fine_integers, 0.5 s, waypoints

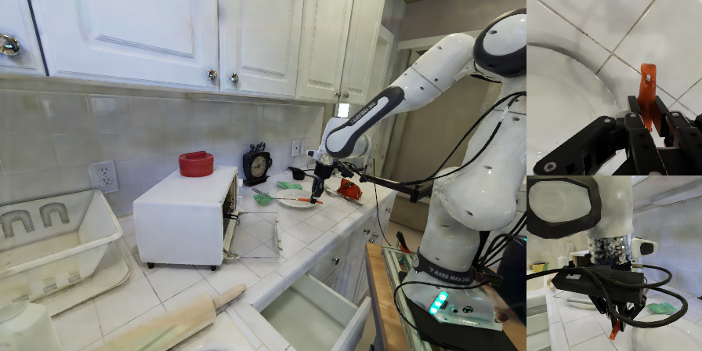R 382 -215 75, 17 3 -98, -20 98 -1, 17. Camera 333 632 447, 29 -90 -32, -94 -32 5
38154,-21537,7479,-2934,29533,146,1747

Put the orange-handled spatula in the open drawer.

35952,-21599,9965,-2713,29525,265,9
